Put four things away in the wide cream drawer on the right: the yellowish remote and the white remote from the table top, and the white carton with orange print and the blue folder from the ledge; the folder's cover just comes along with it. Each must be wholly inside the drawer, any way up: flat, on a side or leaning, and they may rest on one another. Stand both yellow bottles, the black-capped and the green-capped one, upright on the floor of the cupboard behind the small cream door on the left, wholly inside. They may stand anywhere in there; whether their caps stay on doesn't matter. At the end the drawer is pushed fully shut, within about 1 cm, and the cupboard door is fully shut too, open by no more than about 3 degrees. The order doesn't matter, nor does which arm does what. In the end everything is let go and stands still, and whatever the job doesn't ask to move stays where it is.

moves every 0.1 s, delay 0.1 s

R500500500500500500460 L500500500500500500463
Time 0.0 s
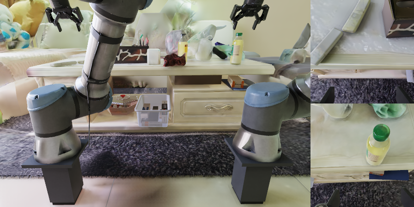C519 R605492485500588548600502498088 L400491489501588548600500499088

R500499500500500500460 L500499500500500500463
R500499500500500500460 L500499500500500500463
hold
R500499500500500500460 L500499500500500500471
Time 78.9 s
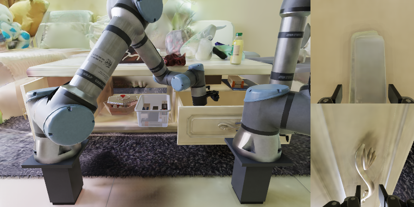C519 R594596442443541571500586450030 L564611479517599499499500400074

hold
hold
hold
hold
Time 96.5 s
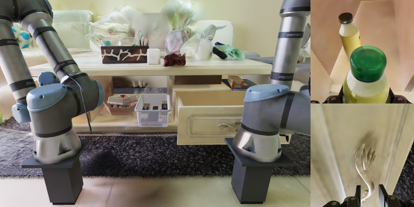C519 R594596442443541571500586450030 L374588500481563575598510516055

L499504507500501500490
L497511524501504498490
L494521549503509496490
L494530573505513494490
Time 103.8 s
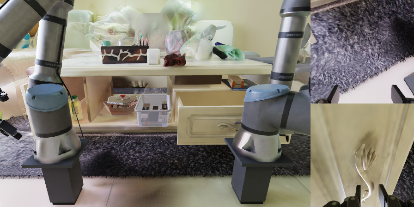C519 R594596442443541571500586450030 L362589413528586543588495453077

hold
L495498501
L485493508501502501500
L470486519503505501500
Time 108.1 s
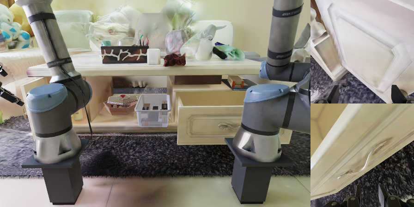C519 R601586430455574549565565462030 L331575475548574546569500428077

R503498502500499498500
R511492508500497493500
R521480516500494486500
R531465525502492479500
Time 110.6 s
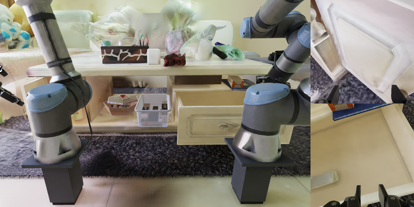C519 R622562453496582557596519480030 L331575475548574546569500428077

R506508586521501477500
R496500587524502480500
R486493584526503483500
R478488577527503488500
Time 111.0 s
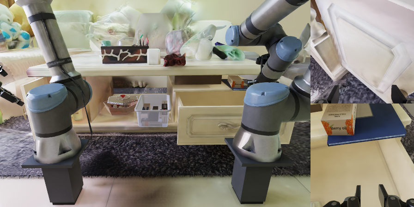C519 R625565473511571569598503481030 L331575475548574546569500428077

R473485566526503491500
R471484554524503495500
R474485541520503497500
R479489528515502499500
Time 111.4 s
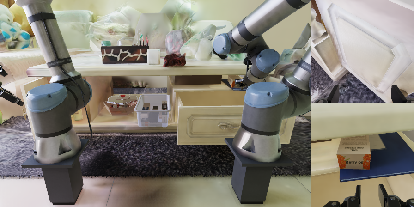C519 R619561490519553583598498479030 L331575475548574546569500428077

R486493517510501499500
R492497509505501500500
R496499504
hold
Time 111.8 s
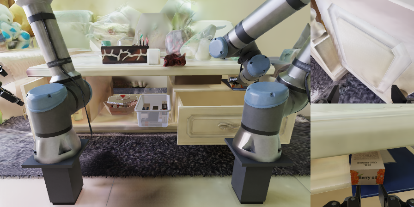C519 R615558496520544587597500477030 L331575475548574546569500428077

hold
hold
hold
hold
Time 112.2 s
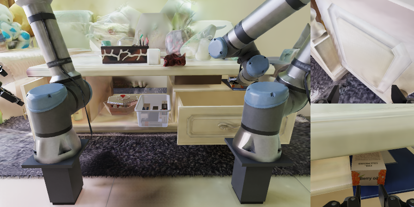C519 R614558496521544587597500477030 L331575475548574546569500428077

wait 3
R501500499500500500540
R501500499500500500540
R500500499500500500540
R500500500500500500540
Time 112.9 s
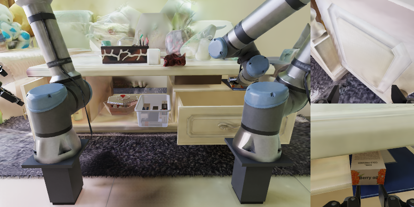C519 R615559496521544587597500477036 L331575475548574546569500428077

R500499500500500500538
R500499500500500500524
R500499500500500500511
R500499501500500500511
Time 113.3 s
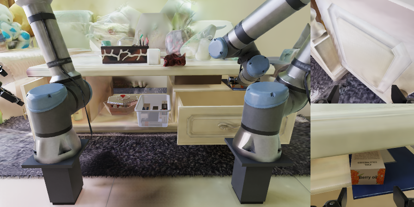C519 R615559496521544587597500477074 L331575475548574546569500428077

R499500501
hold
hold
R500501509501500500500
R503505528504500500500
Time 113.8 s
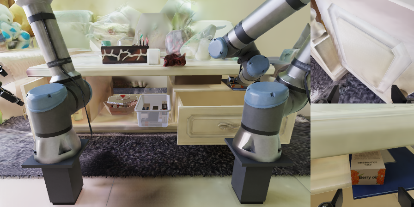C519 R615559496521544587597500477081 L331575475548574546569500428077

R509508548507500499500
R513509553508500498500
R513507543506500498500
R510505529504500498500
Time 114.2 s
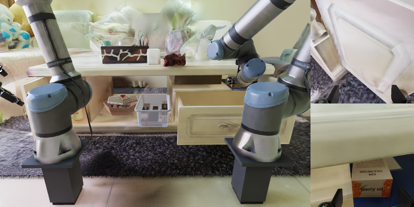C519 R616560505521541589597501477081 L331575475548574546569500428077

R507503516
R504502508
R502501503
hold
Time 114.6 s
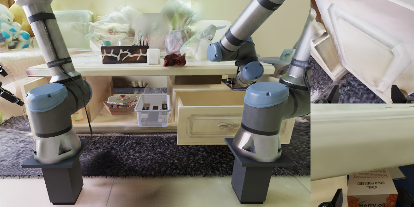C519 R618561510522538590597500477081 L331575475548574546569500428077

hold
R500500500500500500460
R500499500500500500460
R500499499500500500460
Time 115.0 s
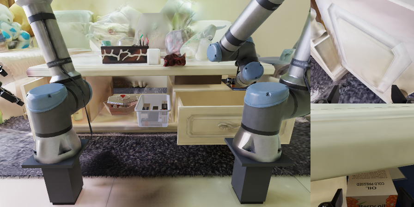C519 R618561510522538590597500477081 L331575475548574546569500428077

hold
R500499499500500500460
R500500500500500500460
R500500500500500500460
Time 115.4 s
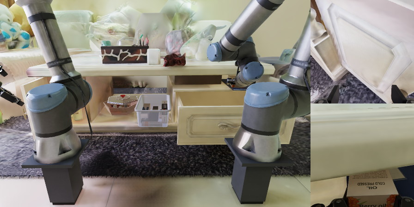C519 R618561510522538590597500477058 L331575475548574546569500428077

R500500500500500500460
hold
R506497492
R519489472500498501490
R530484452
R531483446499497502490
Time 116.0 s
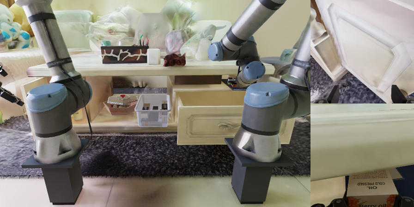C519 R620560508521538590597500477058 L331575475548574546569500428077

R524488456
R515493470
R508497483
R504499491
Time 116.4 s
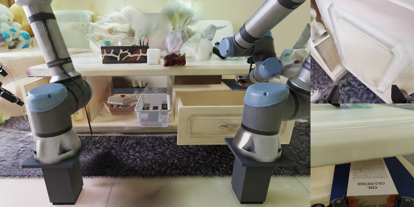C519 R626556498519539590598501479058 L331575475548574546569500428077

R502500496
R501500498
hold
hold
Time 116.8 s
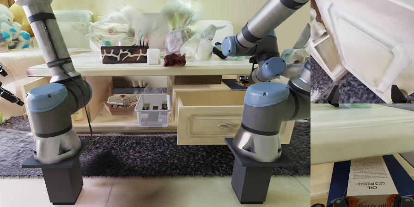C519 R627556496518539590598502479058 L331575475548574546569500428077

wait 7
R503499498
R512499489499501498490
R524498477496501497490
R536496461494501495490
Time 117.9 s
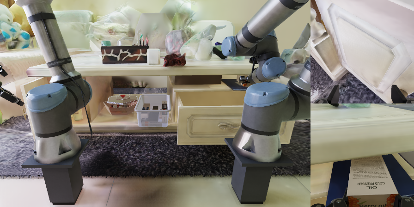C519 R627556495519539590598501479058 L331575475548574546569500428077

R545495444491501494490
R548492430490501493490
R546489419490501493490
R540487413491501494490
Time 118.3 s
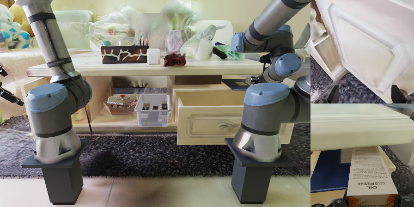C519 R638555483522544587597495478058 L331575475548574546569500428077

R530485412492501495490
R520484418494500496490
R511485430495500497490
R505488447497500498490
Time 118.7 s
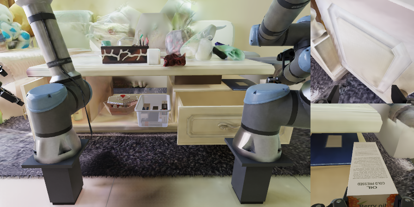C519 R646552465524549584597489478058 L331575475548574546569500428077

R501491465
R500494480
R499497489
R499498495
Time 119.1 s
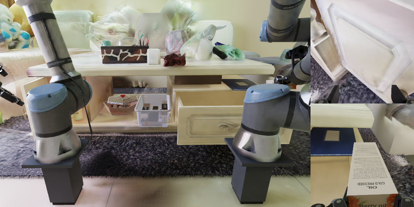C519 R647550453525550583597487478058 L331575475548574546569500428077

R499499497
hold
R495501502499499502490
R484503508496498509490
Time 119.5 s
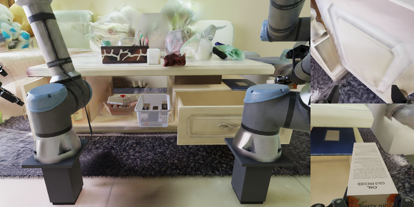C519 R647549452525550583597487478058 L331575475548574546569500428077

R467506515491496517490
R450508520484495525490
R435508520477495530490
R426506516472495531490
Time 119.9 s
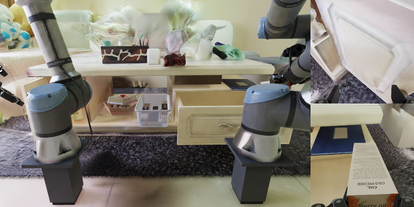C519 R640550455516558580598498482058 L331575475548574546569500428077

R426502510469497528490
R434498504471498522490
R449497500476499515490
R467497498484499509490
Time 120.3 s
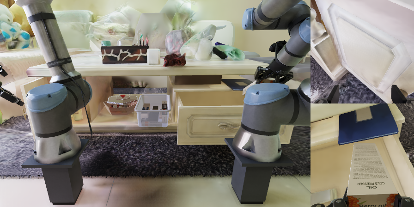C519 R623551458497577564597518483058 L331575475548574546569500428077

R481498498490500505490
R490499499495500502490
R495500500
R498500500
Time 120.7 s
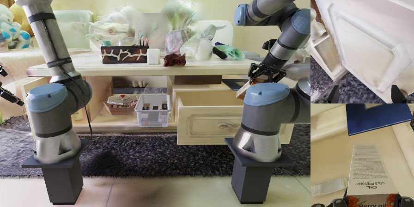C519 R617550458492583556596522481058 L331575475548574546569500428077

hold
hold
R500503504499501500490
R500512513497503499490
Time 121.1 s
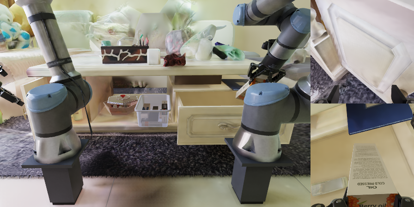C519 R616550458492583555596521481058 L331575475548574546569500428077

R498526527494506498490
R495541542492510497490
R490556555490513494490
R483568563491516491490
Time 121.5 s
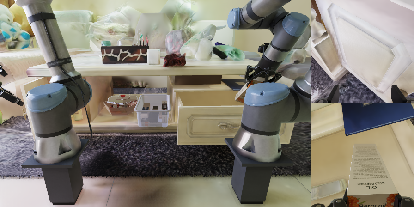C519 R616556463496586552595519476058 L331575475548574546569500428077

R474576567493518489490
R466580566497518486490
R460579561501517485490
R457574553505515485490
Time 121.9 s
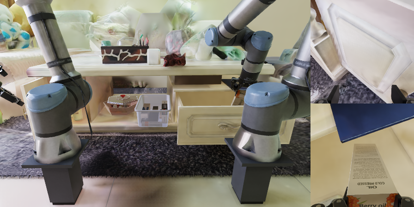C519 R610573479510589545592509462058 L331575475548574546569500428077

R458564543508513486490
R462552533509510488490
R471538522509507491490
R481525513506504494490
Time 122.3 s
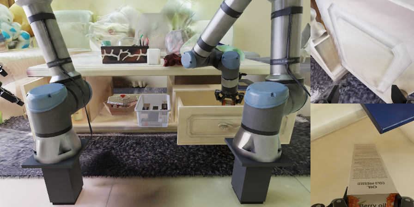C519 R600588491525584547587501451058 L331575475548574546569500428077

R490515507504502497490
R496508503
R499505501
R501503500
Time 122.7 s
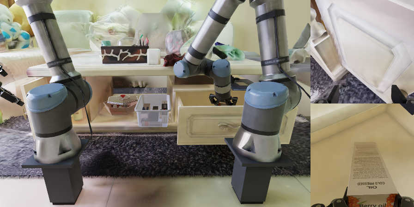C519 R596593494530581550586500449058 L331575475548574546569500428077

R501502499
R501501499
R501501499
hold
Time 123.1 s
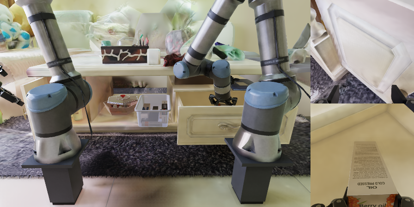C519 R596593494530581551586500449058 L331575475548574546569500428077

R500512499498500501490
R499540498494500503490
R498567497490500506490
R497574496489500507490
R497559498491500506490
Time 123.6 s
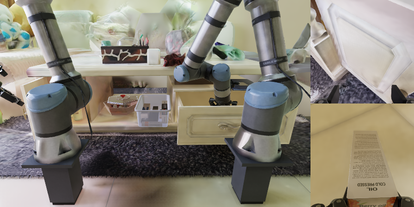C519 R597601493528584547586500449058 L331575475548574546569500428077

R498539499494500504490
R498521500497500502490
R499510500
R499505501
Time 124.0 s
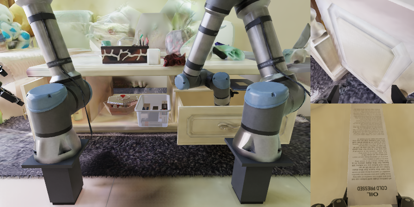C519 R596613492525587542586500449058 L331575475548574546569500428077

R499502501
hold
hold
hold
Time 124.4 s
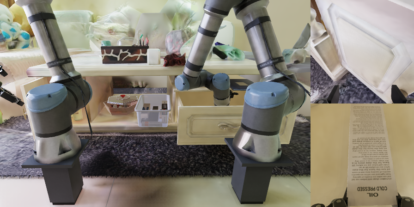C519 R596614493525587541586500449058 L331575475548574546569500428077

R499499500500500500519
R500498500500500500519
R500498500500500500519
R500498500500500500519
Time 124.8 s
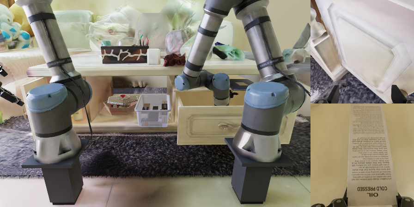C519 R596614493525588542586500449060 L331575475548574546569500428077

R500499500500500500515
hold
hold
hold
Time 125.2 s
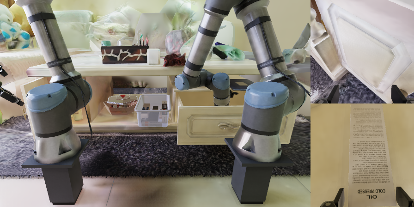C519 R596613493525588542586500449076 L331575475548574546569500428077

R501498501501501503500
R502490503505506511500
R505477507512512522500
R509460511519518534500
R514440515527522543500
R519421517534523549500
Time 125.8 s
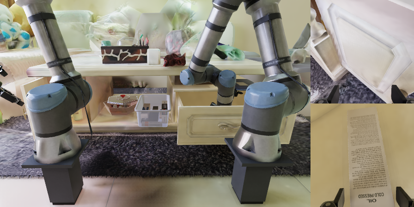C519 R596610494517587545582513444076 L331575475548574546569500428077

R524406516538521549500
R528399511540518545500
R528403506537514537500
R524422501530510526500
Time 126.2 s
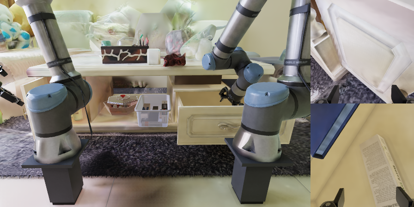C519 R602588499493571570552563442076 L331575475548574546569500428077

R517447498520506516500
R510469497512503509500
R505484498506501505500
R503493498503501502500
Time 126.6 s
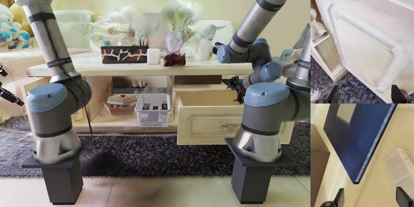C519 R606573499487553584537581454076 L331575475548574546569500428077

R501497499
hold
hold
hold
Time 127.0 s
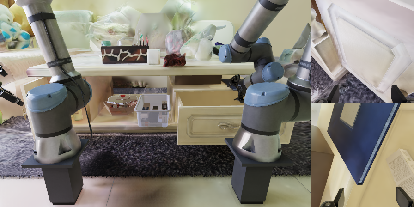C519 R607571499487552585535582455076 L331575475548574546569500428077

R515498497503506505500
R548490489511521516500
R580481478520534526500
R587478472523537528500
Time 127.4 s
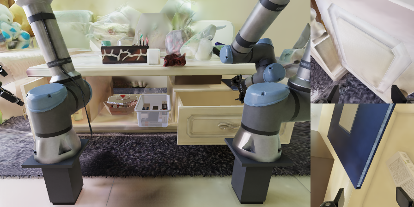C519 R611571498490548587528585456076 L331575475548574546569500428077

R570481476519529522500
R546487482513519515500
R525493489507510508500
R512497494504505504500
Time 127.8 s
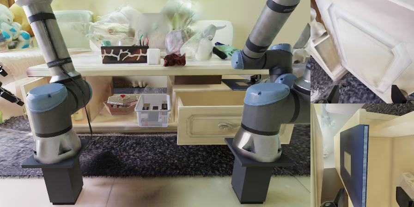C519 R628566492506533594501594467076 L331575475548574546569500428077

R506499497502502502500
R503499499
hold
hold
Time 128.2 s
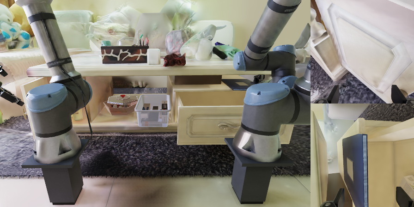C519 R630565491508531595497595470076 L331575475548574546569500428077

hold
hold
hold
hold
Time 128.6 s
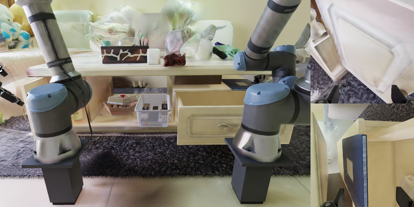C519 R630566491508531595497595469076 L331575475548574546569500428077

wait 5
R501500510501500500500
R503502532505500499500
R505504553508500499500
R506506558509500499500
R505506547507500499500
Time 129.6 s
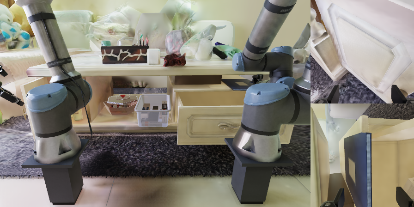C519 R631566497507528596498596472076 L331575475548574546569500428077

R504505531505500500500
R502503517
R501502508
R501501503
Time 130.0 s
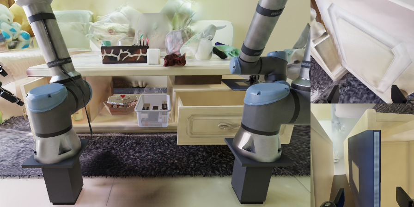C519 R632567507508523597498597477076 L331575475548574546569500428077

hold
hold
hold
hold
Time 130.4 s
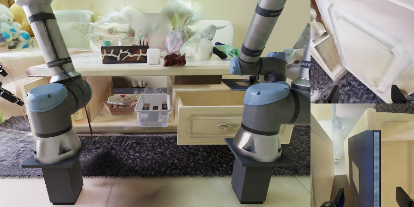C519 R632567507508523597498597477076 L331575475548574546569500428077

hold
R499499500500500500460
R499499500500500500460
R499499500500500500460
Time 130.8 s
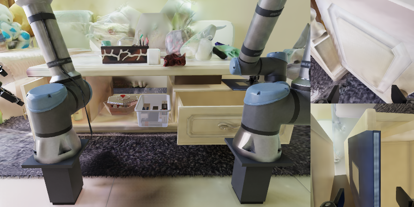C519 R632567507507523597498597478076 L331575475548574546569500428077

hold
R500500500500500499460
R500500500500500499460
R500500500500500500464
